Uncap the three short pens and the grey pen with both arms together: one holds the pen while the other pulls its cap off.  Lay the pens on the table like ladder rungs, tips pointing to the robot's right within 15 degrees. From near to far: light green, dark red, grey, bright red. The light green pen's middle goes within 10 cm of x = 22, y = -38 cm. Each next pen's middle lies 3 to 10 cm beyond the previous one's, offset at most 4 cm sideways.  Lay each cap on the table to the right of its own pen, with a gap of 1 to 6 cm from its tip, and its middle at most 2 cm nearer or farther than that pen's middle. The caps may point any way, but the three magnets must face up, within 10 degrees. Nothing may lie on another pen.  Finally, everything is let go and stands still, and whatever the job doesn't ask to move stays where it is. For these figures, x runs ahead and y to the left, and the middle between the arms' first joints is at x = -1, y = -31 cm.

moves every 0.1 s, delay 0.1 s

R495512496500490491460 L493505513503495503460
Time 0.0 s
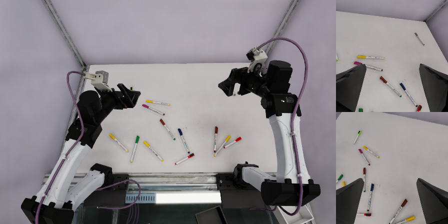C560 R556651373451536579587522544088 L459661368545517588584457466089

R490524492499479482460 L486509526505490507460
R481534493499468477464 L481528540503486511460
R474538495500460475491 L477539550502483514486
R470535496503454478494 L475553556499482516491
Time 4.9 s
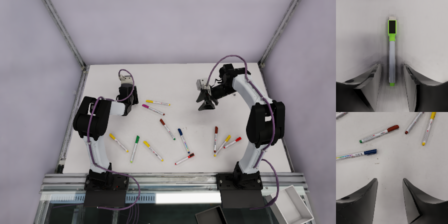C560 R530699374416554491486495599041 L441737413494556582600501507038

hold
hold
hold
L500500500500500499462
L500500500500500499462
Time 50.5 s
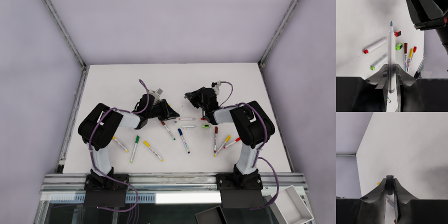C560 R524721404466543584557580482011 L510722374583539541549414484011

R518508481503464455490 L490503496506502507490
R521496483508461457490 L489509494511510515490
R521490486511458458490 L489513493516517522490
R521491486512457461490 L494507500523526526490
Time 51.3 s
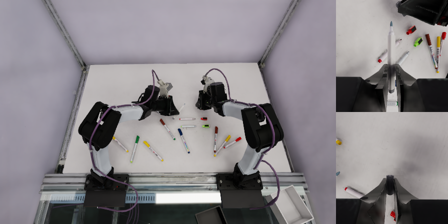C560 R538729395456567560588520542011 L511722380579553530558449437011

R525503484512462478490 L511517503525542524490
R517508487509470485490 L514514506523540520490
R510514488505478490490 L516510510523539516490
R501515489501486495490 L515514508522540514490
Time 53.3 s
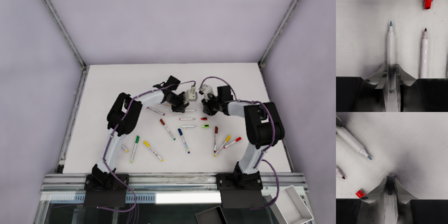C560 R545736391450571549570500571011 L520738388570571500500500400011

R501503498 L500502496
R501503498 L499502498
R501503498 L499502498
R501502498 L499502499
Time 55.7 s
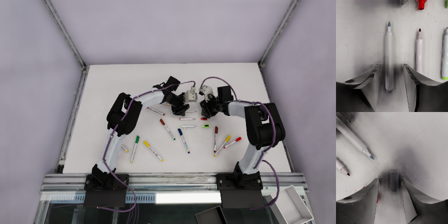C560 R545735387449572546570503572037 L520738386570571498499497400038

R486427503501510531500 L488441501505486501500
R489418507495514543500 L503443488504481503500
R495413512492517549500 L521450473503479505500
R501406515491516552500 L542460459502479504500
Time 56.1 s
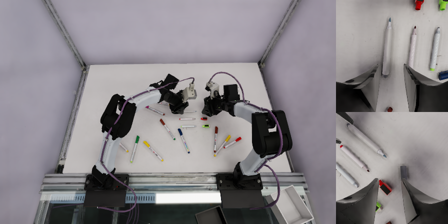C560 R545723386438562549576530558037 L519728383566574507512499401038

R502399516491514553500 L555467452502479502500
R503395515490509553500 L557471455503478499500
R504392515490506552500 L557469463505476496500
R506392513488501550500 L561469471506476492500
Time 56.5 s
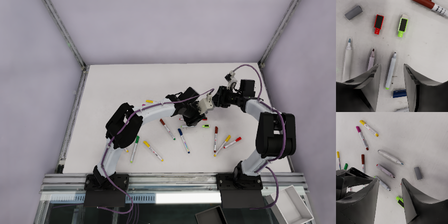C560 R550705390425540552561573531037 L535728361558581512524498403038

R508397510485498548500 L568469475507476489500
R509405507482494543500 L573477476507479488500
R510412505480491538500 L572488474505481489500
R509418504482489531500 L570495477505486490500
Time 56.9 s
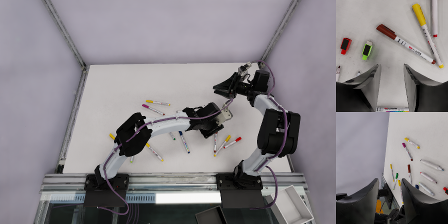C560 R554686394415517549523597505037 L555727348558578523537500407038

R509423503485488525500 L568495480504489489500
R508430502494489516500 L560493492505492489500
R507436502501491509500 L552490501504493490500
R505449499507494504500 L534485509504494491500
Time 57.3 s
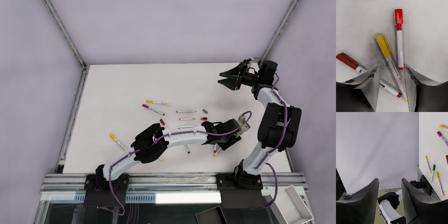C560 R557671398409506541500599486037 L573733339561575526541499409038

R503462496510495501500 L520480512504495493500
R502474494510497499500 L508477511504496495500
R502478494511498498500 L508474511504497494500
R502479495512499497500 L509473510504497493500
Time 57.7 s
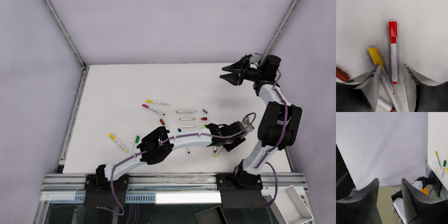C560 R557667399408504539497599484037 L575735340560575528543499410038

R502479495512499497500 L510474510504497493500
R501480496512499497500 L510474509504498493500
R500482496511499497500 L509476508503498494500
R499486496509499498500 L506482505502499495500
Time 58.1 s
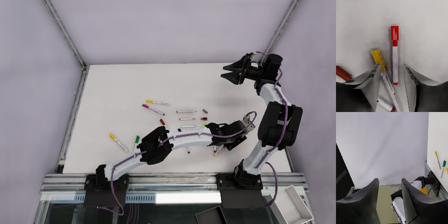C560 R558665399408503538498599489037 L577731341562573530544500410038

R499489496506500498500 L504487502501500497500
R499493497504500499500 L502491500
R499497498 L502492500
L501492500
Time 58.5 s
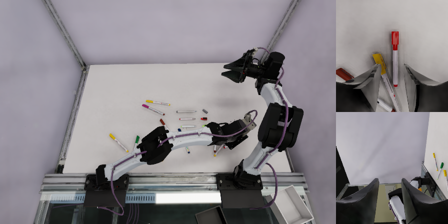C560 R557661397407502538500600496037 L578730342563572531545500411038

R500504501 L501493500
R500504501 L501493499
R500504501 L501494499
R500504501 L501494499
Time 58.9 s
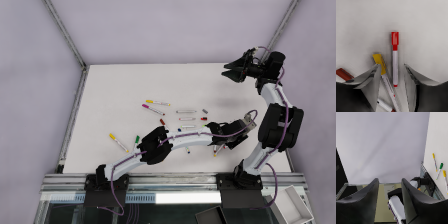C560 R557661397407502538500600496037 L578730342563571531545500411038

R500504501 L501495500
R500504501 L501497500
R500504501
R500504501
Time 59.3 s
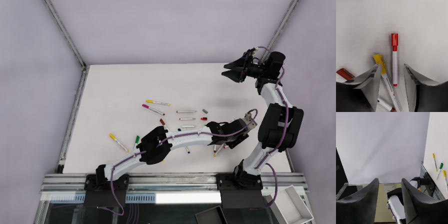C560 R557661397407502538500600496037 L578728342564570532545499411038

R500504501 L500503499
R500504501 L499503499
R500503501 L499503499
R500503501 L499503499
R500502501 L499503499
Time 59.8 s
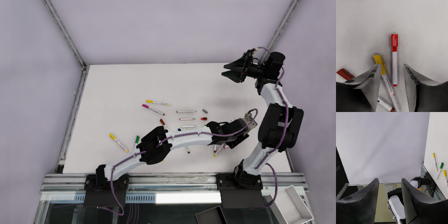C560 R557661397407502538500600495037 L578728342564570532545499411038

R500502501 L499503500
R500502501 L499503500
R500502501 L499502500
R500502501 L499503499
R500502501 L499503499
R500502501 L499503500
R500502501 L499503500
L499502500
L499502499
L499502500
L499503500
L499502500
L503504498500499500484
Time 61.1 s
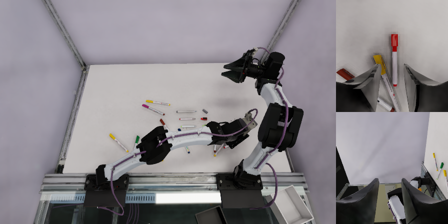C560 R557661397407502538500600495037 L578728342564570532545499411038

L507506497500499501484
L508513499500498501488
L509522501499498502500
L505539500498498505500
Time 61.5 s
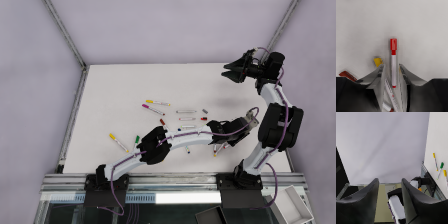C560 R557661397407502538500600495037 L581723343567567532545499411023

L502552500498498508500
L499550499498498508500
L498540499498499507500
L498527499499499505500
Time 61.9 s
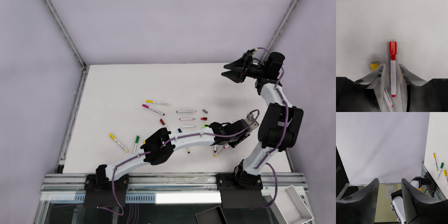C560 R557661397407502538500600494037 L582733343563571531545499411023

L499519499499499503500
L499519499499498503500
L498520499499499503500
L498520499499499503500
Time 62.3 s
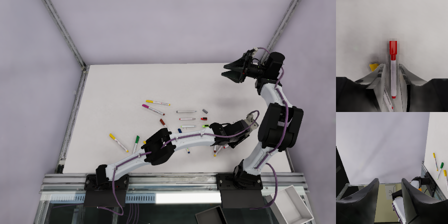C560 R557661397407502538500600494037 L582733343564570531545499411023

L498520499499499503500
L498519499499499503500
L499517499499499503500
L500509499
hold
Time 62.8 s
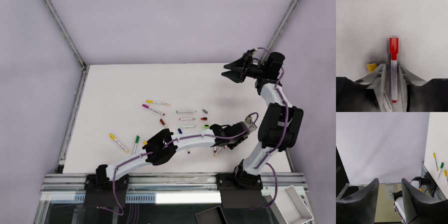C560 R557661397407502538500600494037 L582738343562572531545499411023

hold
L498500499
L498500499
L498500499
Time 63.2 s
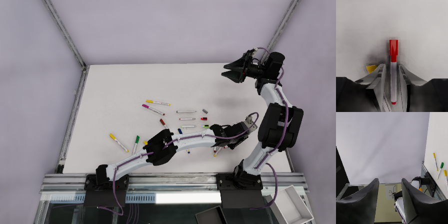C560 R557661397407502538500600494037 L582738343562572532546500411023

hold
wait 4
L498500499500500501478
L498500499500500501478
L498500500500500501486
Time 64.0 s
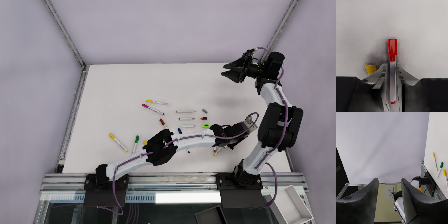C560 R557662397407502538500600494037 L582738342562572532546500411008

L498500502500500501493
L498500502500500501493
L498500501500500500493
L500485502501500498493
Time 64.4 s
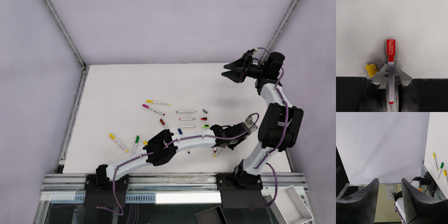C560 R557662397407502538500600494037 L582738342561573531546500411008

L501471502501500496493
L503449502502499491493
L506426501502499486493
L512402506495494470493
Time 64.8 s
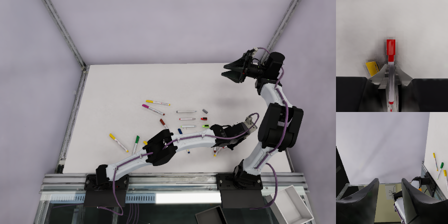C560 R557662397407502538500600494037 L580736342560574531546500411008

L519383511487489455493
L501399521478484450493
L487417534472481449493
L466438545468480451493
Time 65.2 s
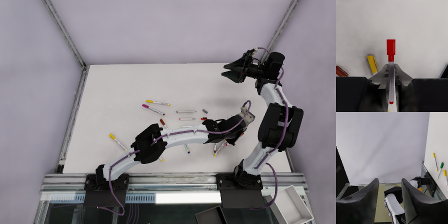C560 R557662397407502538500600494037 L576716343574560530554473420008

L458447549466481451493
R501497502503502499500 L454445545467484448493
R502495505506503498500 L452435540469487445493
R492504507509505498500 L448426539472490444493
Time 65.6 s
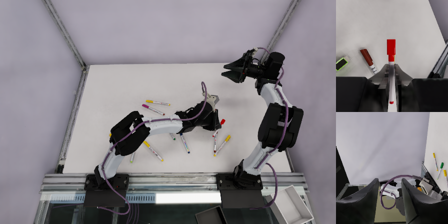C560 R557662398408502538500600494037 L555717358582547533558433454008

R483512507511505498500 L443421539474492444493
R468530505510505499500 L438426541477494448493
R454540503508503500500 L433434540480497452493
R445549502506502500500 L434447538485498460493
